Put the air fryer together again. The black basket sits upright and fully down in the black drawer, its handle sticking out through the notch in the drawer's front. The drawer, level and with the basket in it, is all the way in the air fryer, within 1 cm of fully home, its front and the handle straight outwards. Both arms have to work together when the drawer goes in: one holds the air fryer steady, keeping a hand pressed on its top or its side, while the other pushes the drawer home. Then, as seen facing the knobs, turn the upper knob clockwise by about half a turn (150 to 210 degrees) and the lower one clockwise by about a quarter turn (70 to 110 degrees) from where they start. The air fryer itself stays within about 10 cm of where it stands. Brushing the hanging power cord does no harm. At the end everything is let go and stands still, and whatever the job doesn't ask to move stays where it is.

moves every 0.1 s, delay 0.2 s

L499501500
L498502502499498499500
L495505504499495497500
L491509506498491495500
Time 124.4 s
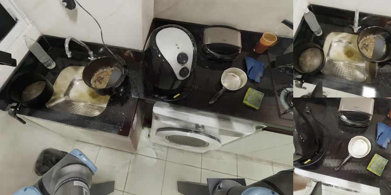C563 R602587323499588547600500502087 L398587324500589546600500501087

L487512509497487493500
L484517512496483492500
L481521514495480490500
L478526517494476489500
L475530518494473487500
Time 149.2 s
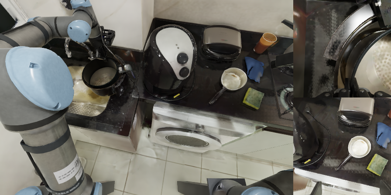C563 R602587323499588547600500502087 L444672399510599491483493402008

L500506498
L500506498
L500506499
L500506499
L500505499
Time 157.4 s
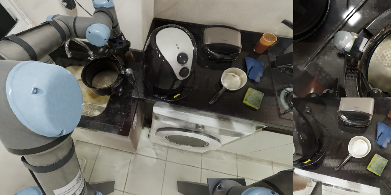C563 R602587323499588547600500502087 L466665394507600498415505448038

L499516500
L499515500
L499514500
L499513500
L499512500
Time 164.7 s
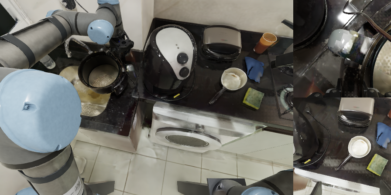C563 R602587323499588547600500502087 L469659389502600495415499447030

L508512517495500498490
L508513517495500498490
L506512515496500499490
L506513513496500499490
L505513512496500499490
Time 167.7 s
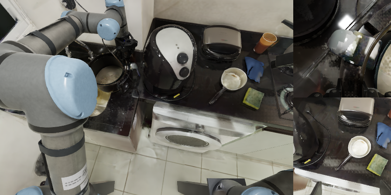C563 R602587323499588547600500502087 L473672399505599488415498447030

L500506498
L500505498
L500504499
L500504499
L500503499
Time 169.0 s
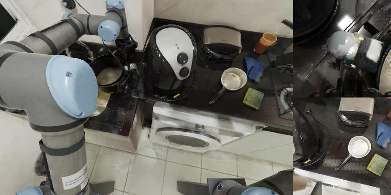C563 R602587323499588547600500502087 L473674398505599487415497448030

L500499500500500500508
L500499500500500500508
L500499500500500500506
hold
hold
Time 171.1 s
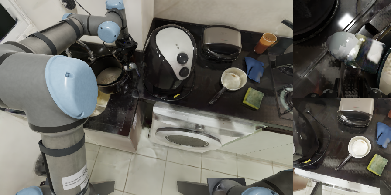C563 R602587323499588547600500502087 L473674398504599489415498447038

L500506499504499501500
L500505499503499501495
L500505499503499501495
L500505500503499501495
L500505500503499501490
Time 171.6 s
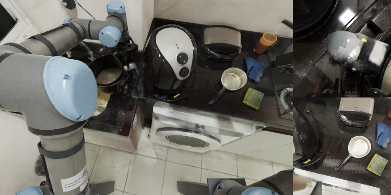C563 R602587323499588547600500502087 L473676399503600493416499446038

L500505500503500501500
L500505500503500501500
L500505499503500501500
L500505499503499501504
L500506499503499501500
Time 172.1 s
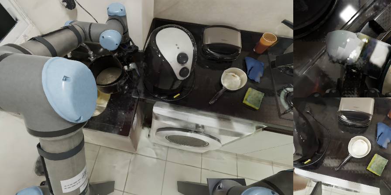C563 R602587323499588547600500502087 L472677399501600497416500445031

L500507499502499502500
L500507498502499501469
L500506498501500501467
L500505498500500501465
L500504498500500500465
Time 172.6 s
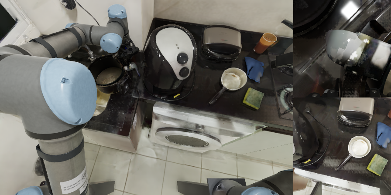C563 R602587323499588547600500502087 L472678399500600500417500445035

L501503498499500500468
L501503498499500500468
L501503498499500500468
L501503498
L501503499
L501503499
L501503499
L501503499
L501503499
L500503499
L500503499
L500503499
L500503499
L500503499
L500503499
L500501499
L500499499
L500494498
L500488497
L499478494
L498469492
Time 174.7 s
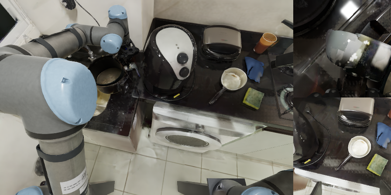C563 R602587323499588547600500502087 L472678398500600499417499445031

L497458488
L496452484
L495452481
L494453480
L495461483
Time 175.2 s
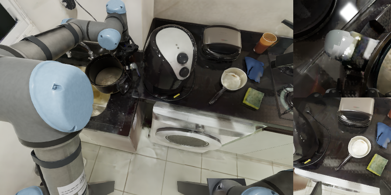C563 R602587323499588547600500502087 L472668395500600499417499445031

L495468486
L496478491
L497485495
L497491498
L498494499
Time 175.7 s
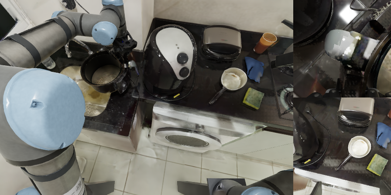C563 R602587323499588547600500502087 L471659390500600499417499445031

L498495500
L498496500
L498496501
L498497501
L499498501
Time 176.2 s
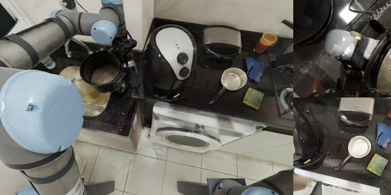C563 R602587323499588547600500502087 L471658390500600499417500445031

hold
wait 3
L503499494500502500490
L508496476500506500490
L514491449500513501490
L521488416500521501490
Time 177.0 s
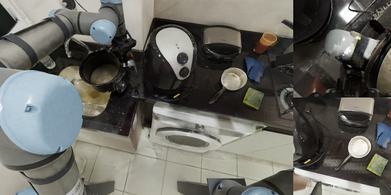C563 R602587323499588547600500502087 L470657389500600500416500445031

L523487385499528502490
L519490402499523502490
L516494384499527502490
L512500370499530502490
L508502394499525502490
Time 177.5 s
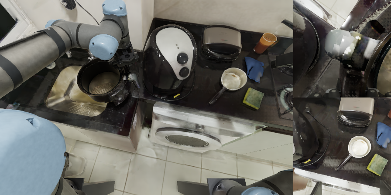C563 R602587323499588547600500502087 L476653363498600499406498465031

L503507381499528502490
L498514377499529502490
L493519374499530502490
L493517401499523502490
L491518414499520501490
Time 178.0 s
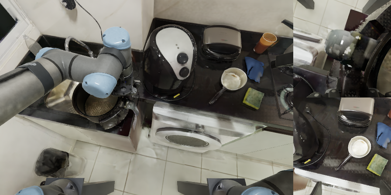C563 R602587323499588547600500502087 L478655327496600499400496494031

L492515437499515501490
L494511457500511501490
L496508473500507501490
L498505485500504500490
L499503492
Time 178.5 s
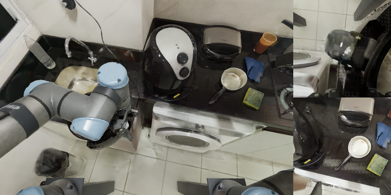C563 R602587323499588547600500502087 L476659306495600499401495512031

L500502496
L501501498
hold
hold
hold
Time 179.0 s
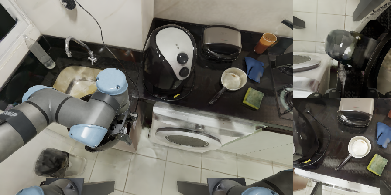C563 R602587323499588547600500502087 L476659304495600499401495514031

hold
L505500499
L521498496500503501490
L545496490500506500490
L574494480500510500490
L600494465500514500490
L622495447500516500490
L600496453500513500490
L607498436500514500490
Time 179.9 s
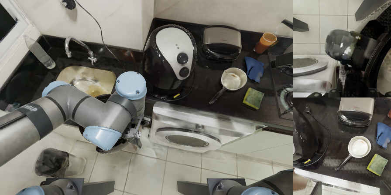C563 R602587323499588547600500502087 L495658298495600500403495523031

L609501421500515500490
L586501433500512500490
L588503420500513500490
L581505414500513501490
L575506412500512501490
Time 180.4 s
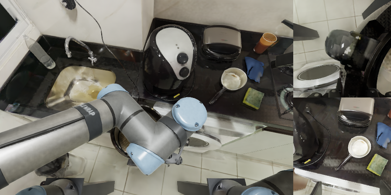C563 R602587323499588547600500502087 L526658279495600501407495537031

L559505424500510501490
L540504446500507500490
L523502467500504500490
L512501483
L506500492
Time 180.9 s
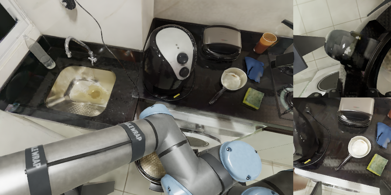C563 R602587323499588547600500502087 L545659257495600501412495546031

L503500497
hold
hold
hold
hold
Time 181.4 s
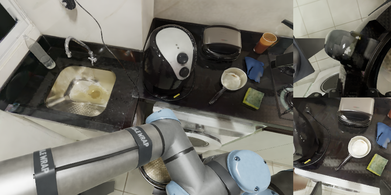C563 R602587323499588547600500502087 L546660255495600501412495547031

hold
L504500505
L519499517500501500490
L539498536500503500490
L560499557500505500490
L576503576500506500490
L585508590500507500490
L585513597500508500490
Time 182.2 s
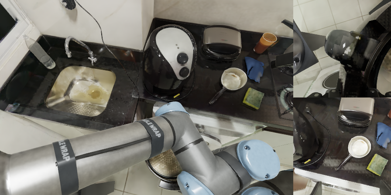C563 R602587323499588547600500502087 L557659264495600501413495549031

L564512576500506500490
L557515573500506500490
L546516564500505500490
L536514553500504500490
L525511538
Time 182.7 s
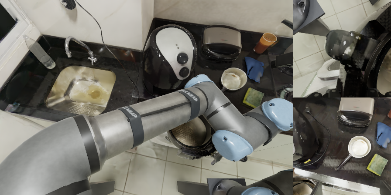C563 R602587323499588547600500502087 L578663288495600501417495555031

L514507524
L507504513
L503502507
L501501504
L500500503
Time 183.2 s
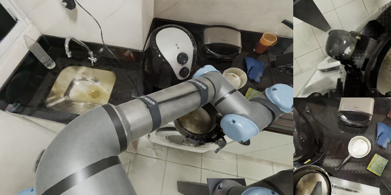C563 R602587323499588547600500502087 L584665297495600501418495557031

L500500502
hold
hold
hold
hold
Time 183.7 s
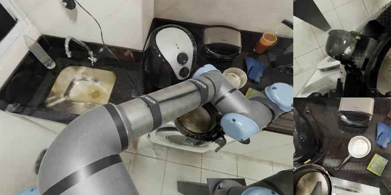C563 R602587323499588547600500502087 L585665298495600502418495557031

R500501500499499500500
R498503501498496499500
R496507502496491498500
R494511504493485497500
R492515505491479496500
R490518507489473496500
R488520508488469497500
R488522510488465499500
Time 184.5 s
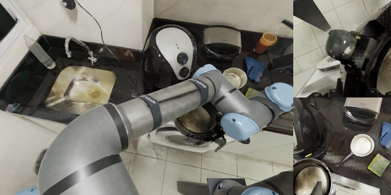C563 R601590323495591541599498516087 L585665298495600502418495557031

R488522511488463500500
R488522512489463502500
R489521512491463504500
R491520512492465506500
R492517512494468507500
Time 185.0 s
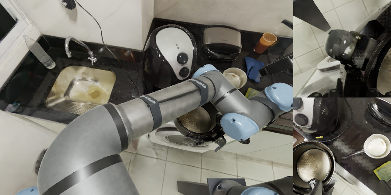C563 R597597326484595525586501551087 L584666298495600502418495557031

R494515511496472507500
R495511510498478507500
R497508508499484505500
R498505505499490504500
R499503503500494502500
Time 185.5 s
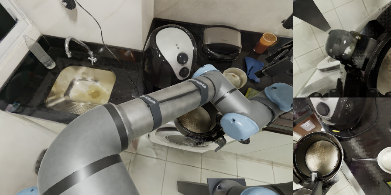C563 R595602330471595513567510574087 L584666298495600502418495557031

R500501502500497501500
hold
hold
hold
hold
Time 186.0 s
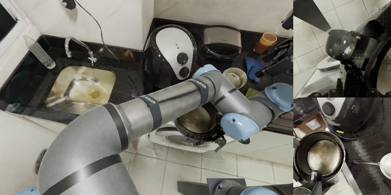C563 R595603330469594512563511577087 L585665298495600502418495557031

R500500500500499500500
R499502502500496501500
R498504504500492503500
R498507507500487506500
R498509510501482508500
R498510514502478511500
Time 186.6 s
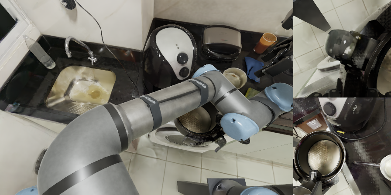C563 R594603331467594510559512580087 L585665298495600502418495557031

R499511517504475513500
R500512520506473516500
R502512523508472518500
R504512525510472519500
R506511526512474519500
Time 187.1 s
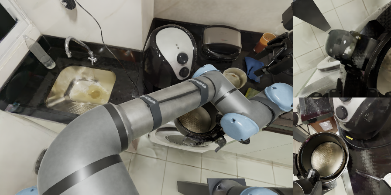C563 R594606336454589503536515592087 L585665298495600502418495557031

R508510526513476519500
R510509525514480518500
R510508523513483516500
R510507519512487513500
R508505514509491510500
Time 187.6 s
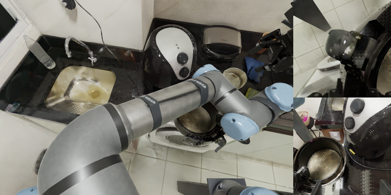C563 R596610344437578500508507599087 L585665298495600502418495557031

R505503509506494506500
R503502505503497504500
R501501503
hold
hold
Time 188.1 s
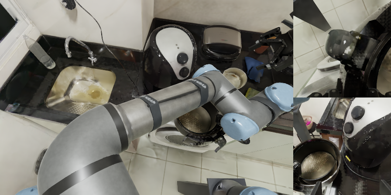C563 R598611347431572500500500600087 L585665298495600502418495557031

hold
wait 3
R498500502500500499500
R491500507498499496500
R480500516496499493500
R465500527494498489500
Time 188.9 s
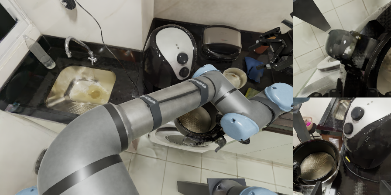C563 R598611347430572500500500600087 L585665298495600502418495557031

R450499538493499485500
R435498547493500481500
R420496554494501478500
R406493557496503477500
R395490557499505477500
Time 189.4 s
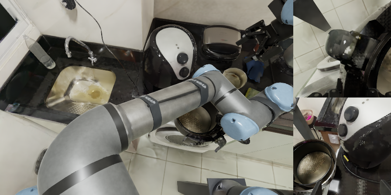C563 R584611357441581494500507600087 L585665298495600502418495557031

R387487554502506478500
R383485549504507481500
R385483542506508484500
R393483533507508487500
R408485525506507490500
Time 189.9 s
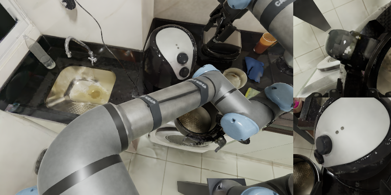C563 R553607374461592496507507600087 L585665298495600502418495557031

R429488516505506493500
R453492510504504496500
R472495505502502498500
R485497503
R493499501
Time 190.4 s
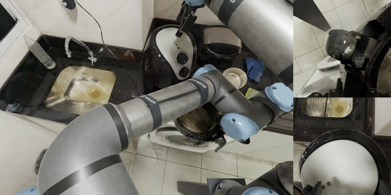C563 R530604380469595504514501599087 L585665298495600502418495557031

R496499501
hold
hold
hold
hold
